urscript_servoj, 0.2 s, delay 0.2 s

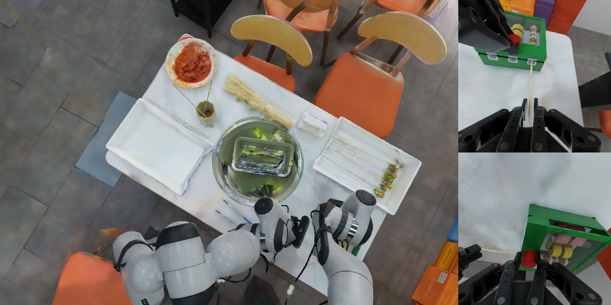R joints 17 19 -14 -125 -3 114 -13, 415 -282 80, -48 -15 -86, 31 -95 0, 33. L joints -35 22 -11 -131 -79 155 109, 355 -166 51, -10 -59 -80, -98 -9 19, 16. Camera 352 144 1475, 12 8 -99, 52 -85 0
servoj([0.3024, 0.3373, -0.2443, -2.1823, -0.0486, 1.9822, -0.2336]) # right
rq_move(160) # right
servoj([-0.6177, 0.3910, -0.1953, -2.2872, -1.3843, 2.7067, 1.9109]) # left
rq_move(209) # left

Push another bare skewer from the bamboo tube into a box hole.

servoj([0.3040, 0.3596, -0.2421, -2.2022, -0.0573, 2.0288, -0.2378]) # right
rq_move(161) # right
servoj([-0.5809, 0.1759, -0.0733, -2.4095, -0.9927, 2.5785, 1.6143]) # left
rq_move(210) # left
